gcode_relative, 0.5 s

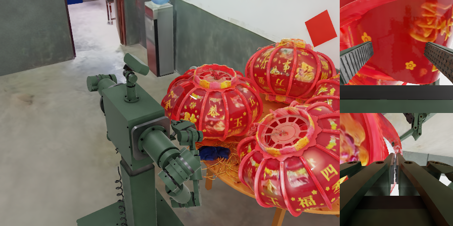R 363 146 202, 13 92 -37, -98 8 -15, 2. L 423 220 117, 70 -6 71, -71 9 70, 85. Base. Head 0 34. Camera -433 -1133 1298, 43 71 -56, 86 -52 0

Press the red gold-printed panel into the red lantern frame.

T1 G91 G1 X0.2 Y0.0 Z-0.2 A-0.1 B0.0 C0.1 S0.0
T2 G91 G1 X1.3 Y-1.0 Z1.1 A-0.3 B-1.5 C-0.1 S84.8
